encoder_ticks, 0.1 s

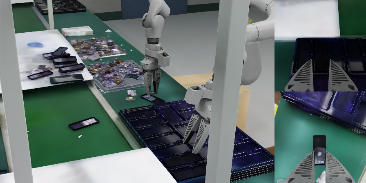R joints 29 -6 -118 -97 53 -55 37, 413 50 49, 1 1 -100, 94 35 1, 35. L joints 41 80 26 -75 -55 66 -28, 508 619 92, 37 0 -93, 0 -100 0, 57. Camera 1126 1698 837, -33 -85 -40, -93 36 0
2372,1975,708,948,2648,1428,2469,35,2518,2955,2345,1199,1427,2798,1728,57

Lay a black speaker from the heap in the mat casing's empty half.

2367,1990,709,963,2648,1426,2476,24,2518,2955,2345,1199,1427,2798,1728,57
